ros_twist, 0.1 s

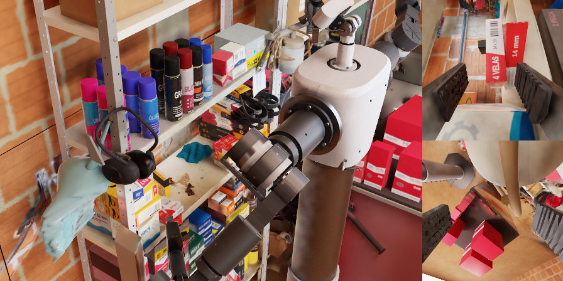R 338 -504 484, -2 0 -100, 65 -76 -1, 80. L 426 271 42, 73 -69 -1, 0 1 -100, 47. Camera -511 1331 1360, 48 -67 -57, -81 -59 0

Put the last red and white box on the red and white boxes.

right_twist: {linear: {x: 0.000, y: 0.000, z: 0.000}, angular: {x: 0.00, y: 0.00, z: 0.00}}
right_gripper: {position: 0.080}
left_twist: {linear: {x: -0.073, y: -0.212, z: 0.106}, angular: {x: 0.09, y: 0.11, z: 0.07}}
left_gripper: {position: 0.067}
